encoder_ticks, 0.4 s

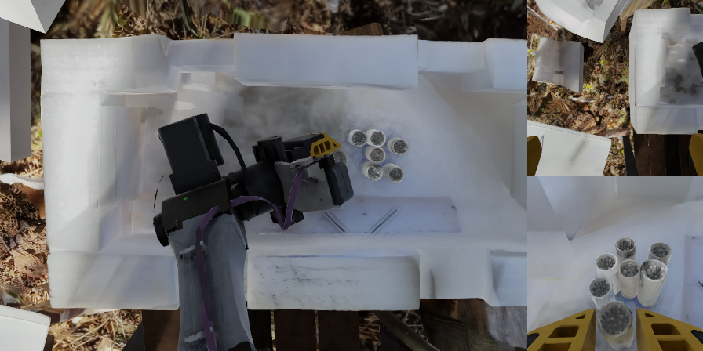R joints 19 129 68 -30 62 96, 381 -171 63, 28 -83 -47, -96 -28 -7, 21. L joints 14 77 98 -83 5 12, 275 200 389, 48 2 -88, 1 -100 -1, 93. Camera 442 -113 869, -10 3 -99, 0 -100 -3
2263,3517,2818,1706,2751,3138,21,2203,2927,3168,1102,2110,2182,93

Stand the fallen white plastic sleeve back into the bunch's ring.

2247,3568,2801,1750,2797,3114,10,2203,2927,3168,1102,2110,2182,93
